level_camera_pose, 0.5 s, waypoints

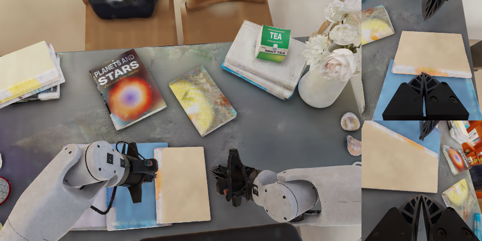R 98 828 151, -54 76 36, -9 -48 88, 0. L -77 821 134, 42 90 6, 15 0 -99, 0. Camera 881, 0 94 34, 100 0 0
R525707288446576536491452588000 L481705284542590506515500401000

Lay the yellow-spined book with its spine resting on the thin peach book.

R532702335464592512461473588000 L493702319553581525541501409000
